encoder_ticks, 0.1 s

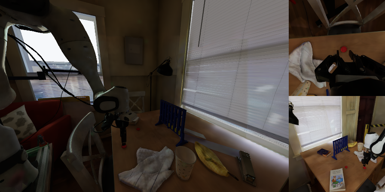R joints -11 15 -2 -148 3 163 12, 422 -97 49, -2 2 -100, 46 89 1, 46. Camera 196 -511 453, 69 69 -24, 71 -71 0
1928,2220,2021,360,2081,3906,2190,46

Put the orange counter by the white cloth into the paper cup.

1942,2252,2018,356,2076,3954,2210,46
